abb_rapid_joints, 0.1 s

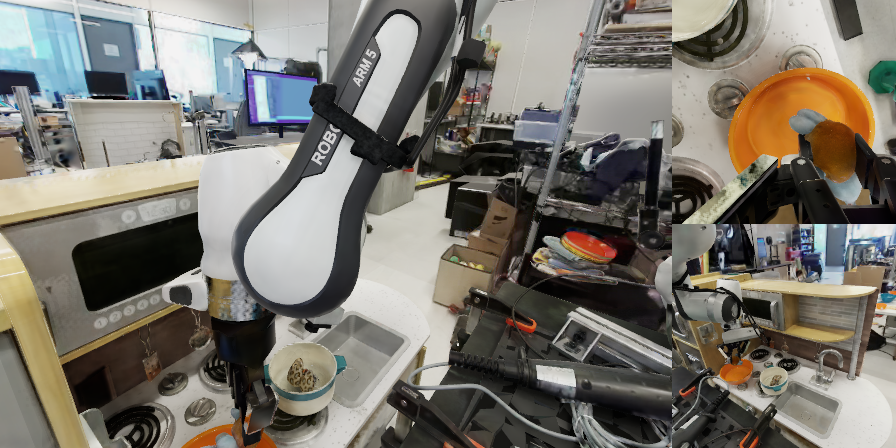R joints 3 48 18 -115 -17 157 -40, 509 244 209, -9 10 -99, -94 31 12, 33. Camera 241 404 604, 60 -71 -37, -76 -65 4
MoveAbsJ [2.8,47.7,18.4,-115.2,-16.9,157.4,-40.0], vmax, fine, tool0;
g_MoveTo 32.8;

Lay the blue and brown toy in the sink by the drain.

MoveAbsJ [3.1,46.2,18.1,-116.4,-17.1,156.4,-39.6], vmax, fine, tool0;
g_MoveTo 0.4;
